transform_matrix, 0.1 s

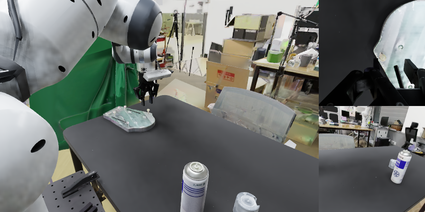R 554 502 91, -1 -2 -100, -100 0 1, 44. Camera 79 -248 506, 53 72 -44, 81 -59 0
matrix: 0.000 -1.000 -0.007 0.554 -1.000 0.000 -0.024 0.502 0.024 0.007 -1.000 0.091; gripper: 0.044

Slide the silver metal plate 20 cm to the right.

matrix: 0.000 -1.000 0.006 0.562 -1.000 0.000 -0.004 0.508 0.004 -0.006 -1.000 0.067; gripper: 0.045
